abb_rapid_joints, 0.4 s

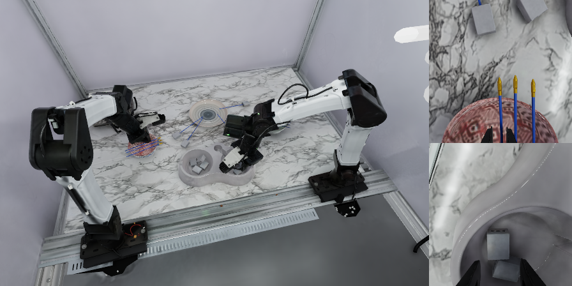R joints 66 104 71 -47 -7 -46, 131 -60 58, -3 19 -98, 93 37 5, 35. L joints -15 102 70 -48 18 62, 328 255 75, 8 -34 -94, -98 -19 -2, 12. Camera -263 151 768, 58 -16 -80, -27 -96 0
T_ROB_R: MoveAbsJ [66.2,104.2,71.0,-47.4,-6.6,-45.6], vmax, fine, tool0;
T_ROB_R: g_MoveTo 35.3;
T_ROB_L: MoveAbsJ [-15.2,102.0,70.1,-48.3,18.1,62.1], vmax, fine, tool0;
T_ROB_L: g_MoveTo 12.3;

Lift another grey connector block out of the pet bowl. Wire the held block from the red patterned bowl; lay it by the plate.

T_ROB_R: MoveAbsJ [66.2,108.6,72.8,-47.7,-6.2,-45.7], vmax, fine, tool0;
T_ROB_R: g_MoveTo 35.1;
T_ROB_L: MoveAbsJ [-15.4,103.7,69.9,-47.6,18.4,60.8], vmax, fine, tool0;
T_ROB_L: g_MoveTo 11.7;
